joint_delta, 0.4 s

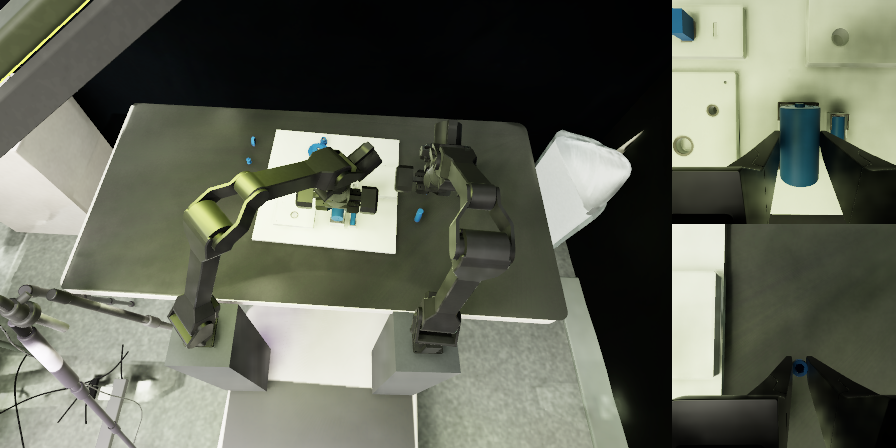R joints -4 96 60 -32 0 0, 370 -275 53, 37 -2 -93, -7 -100 0, 8. L joints -49 115 87 -50 -11 -43, 307 -44 56, 28 -2 -96, -7 -100 0, 25. Camera -190 -45 887, 47 0 -88, 3 -100 1

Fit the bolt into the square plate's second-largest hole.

R501497506493500502492 L502509493507508502475
